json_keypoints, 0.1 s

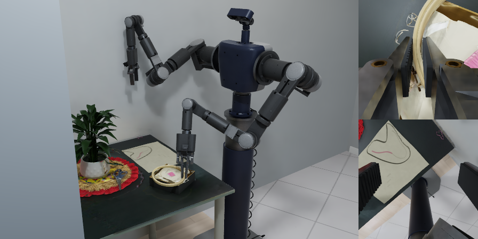R 459 -391 380, -5 0 -100, -68 -73 3, 73. L 514 183 68, 29 33 -90, 74 -67 -1, 10. Camera 1374 1420 893, -52 -78 -34, -83 56 0
{"right": {"points": [464.7, -390.3, 499.9, 491.1, -356.9, 378.4, 427.4, -424.9, 381.7]}, "left": {"points": [479.0, 143.7, 175.6, 524.7, 173.6, 67.7, 502.8, 193.4, 67.9]}}

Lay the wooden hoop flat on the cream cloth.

{"left": {"points": [478.9, 137.5, 201.4, 520.8, 167.5, 92.6, 506.7, 181.6, 92.9]}}
